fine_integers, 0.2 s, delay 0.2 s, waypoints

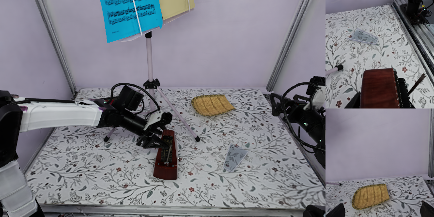R 335 -379 272, 98 18 1, 18 -96 -19, 91. L 243 15 156, -11 -85 -52, -99 16 -6, 46. Camera -177 10 653, 76 3 -65, 3 -100 -1
33482,-37902,27158,-20356,141,-20294,9080,24290,1481,15633,14327,-17419,8650,4552

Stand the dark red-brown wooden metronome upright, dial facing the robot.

33483,-37917,27176,-20351,149,-20302,9080,22760,893,14426,13054,-17087,8008,4132
